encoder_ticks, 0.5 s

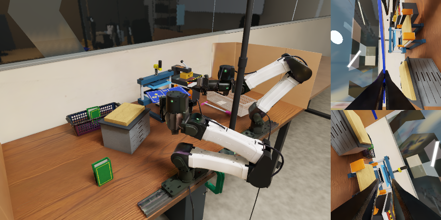R joints 38 57 23 33 1 -66, 290 -39 261, 81 58 -5, 27 -30 91, 27. L joints 28 1 20 -16 58 89, 195 194 279, 87 -49 0, -1 -1 -100, 3. Camera -414 679 646, 69 -55 -47, -62 -78 -1
2475,2700,2308,2425,2057,1296,27,2362,2061,2280,1869,2711,3058,3

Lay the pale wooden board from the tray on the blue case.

2545,2883,2242,2678,2247,1188,27,2362,2061,2281,1869,2716,3058,0
